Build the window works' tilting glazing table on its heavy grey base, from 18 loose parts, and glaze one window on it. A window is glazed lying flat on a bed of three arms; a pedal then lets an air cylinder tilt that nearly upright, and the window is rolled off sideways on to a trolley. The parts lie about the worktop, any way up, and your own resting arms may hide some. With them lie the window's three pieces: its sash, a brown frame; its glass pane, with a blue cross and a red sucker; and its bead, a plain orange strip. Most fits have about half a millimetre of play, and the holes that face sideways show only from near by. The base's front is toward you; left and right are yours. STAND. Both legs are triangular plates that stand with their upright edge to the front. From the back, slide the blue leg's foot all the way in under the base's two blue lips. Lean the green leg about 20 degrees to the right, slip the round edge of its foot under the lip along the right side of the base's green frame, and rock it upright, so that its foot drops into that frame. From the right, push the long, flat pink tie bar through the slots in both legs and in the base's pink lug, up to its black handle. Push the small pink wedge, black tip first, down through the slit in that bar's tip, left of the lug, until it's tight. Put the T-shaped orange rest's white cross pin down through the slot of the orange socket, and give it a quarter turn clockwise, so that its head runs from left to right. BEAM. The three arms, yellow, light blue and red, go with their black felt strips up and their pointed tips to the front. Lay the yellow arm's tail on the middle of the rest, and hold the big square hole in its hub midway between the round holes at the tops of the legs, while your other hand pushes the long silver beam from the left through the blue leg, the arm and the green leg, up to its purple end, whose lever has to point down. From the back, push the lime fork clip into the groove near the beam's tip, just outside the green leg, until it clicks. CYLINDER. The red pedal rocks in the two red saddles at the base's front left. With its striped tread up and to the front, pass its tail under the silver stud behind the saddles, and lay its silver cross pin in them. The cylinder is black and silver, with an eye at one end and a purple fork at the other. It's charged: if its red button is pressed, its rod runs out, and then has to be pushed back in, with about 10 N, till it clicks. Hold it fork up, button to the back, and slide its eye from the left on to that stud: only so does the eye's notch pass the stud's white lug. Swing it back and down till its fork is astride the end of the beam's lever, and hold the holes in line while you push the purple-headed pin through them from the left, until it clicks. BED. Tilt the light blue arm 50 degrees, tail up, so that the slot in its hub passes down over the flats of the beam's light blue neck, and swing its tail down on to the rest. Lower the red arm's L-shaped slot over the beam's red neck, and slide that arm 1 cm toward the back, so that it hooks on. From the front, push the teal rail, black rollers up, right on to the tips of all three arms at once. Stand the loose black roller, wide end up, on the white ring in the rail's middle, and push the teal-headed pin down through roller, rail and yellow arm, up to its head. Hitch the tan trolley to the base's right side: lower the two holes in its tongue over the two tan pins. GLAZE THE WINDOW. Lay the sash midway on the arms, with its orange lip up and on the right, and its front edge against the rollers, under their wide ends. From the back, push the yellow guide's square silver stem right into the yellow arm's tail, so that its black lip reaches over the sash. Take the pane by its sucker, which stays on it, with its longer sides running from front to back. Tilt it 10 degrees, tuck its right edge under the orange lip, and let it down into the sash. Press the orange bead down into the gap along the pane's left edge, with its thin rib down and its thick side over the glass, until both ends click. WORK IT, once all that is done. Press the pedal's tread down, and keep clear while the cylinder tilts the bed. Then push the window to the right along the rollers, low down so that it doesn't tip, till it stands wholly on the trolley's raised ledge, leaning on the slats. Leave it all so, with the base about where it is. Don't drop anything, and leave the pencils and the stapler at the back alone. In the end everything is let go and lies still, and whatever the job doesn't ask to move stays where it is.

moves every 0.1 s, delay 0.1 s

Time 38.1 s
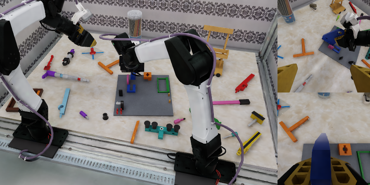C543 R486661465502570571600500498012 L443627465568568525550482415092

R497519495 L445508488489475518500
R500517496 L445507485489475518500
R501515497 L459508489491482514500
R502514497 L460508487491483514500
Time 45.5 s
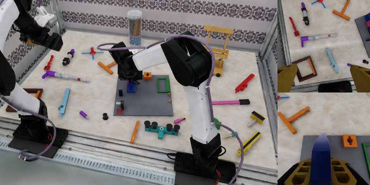C543 R484667460501571571600500498012 L406625449516591539592500462092

R501504499
R501504499
R501504499
R501504499
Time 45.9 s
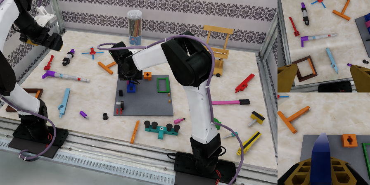C543 R484667460501571570600499499012 L406625449516591539592500462092

R501504500
R501504500
R501503500
R501503500
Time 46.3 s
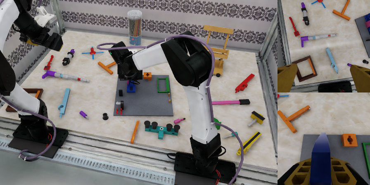C543 R484667459501571570600499499012 L406625449516591539592500462092

R500502500500500500514 L507501508499502497460
R499500500500500500514 L514501515497504495460
R499499501501500501512 L524502525495506491460
R495486515509502505500 L534503529494507487460
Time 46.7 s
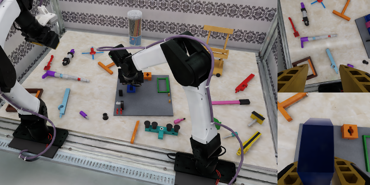C543 R486673453504580560600493503025 L408625453518592535592497460044

R493479523514504507500 L535502527495507486460
R492476527516504508500 L537503526495506486476
R491475528516505508500 L539503528495506485494
R491475528516505508500 L541503529495507485500
